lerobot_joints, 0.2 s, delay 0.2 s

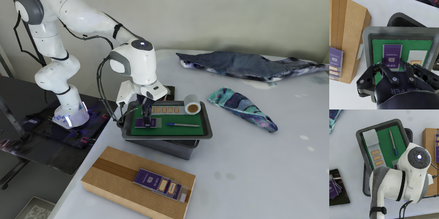R joints 1 2 -13 -120 1 123 -33, 542 -114 140, 0 0 -100, -33 94 0, 56. Camera 805 -671 714, -25 73 -64, 95 32 0
{"j1.pos": 0.8, "j2.pos": 1.7, "j3.pos": -12.7, "j4.pos": -120.3, "j5.pos": 0.7, "j6.pos": 122.9, "j7.pos": -33.0, "grip.pos": 64}

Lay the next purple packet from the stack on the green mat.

{"j1.pos": 0.8, "j2.pos": 2.2, "j3.pos": -12.8, "j4.pos": -120.8, "j5.pos": 0.8, "j6.pos": 123.8, "j7.pos": -33.0, "grip.pos": 46}
